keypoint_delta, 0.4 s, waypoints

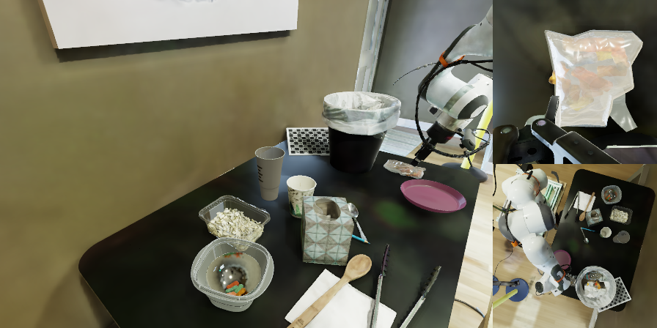R 637 493 929, -30 93 22, -62 -1 -79, 89. Camera 553, -1 46 89, 100 3 0

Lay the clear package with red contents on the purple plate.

R492544515503500504498501496
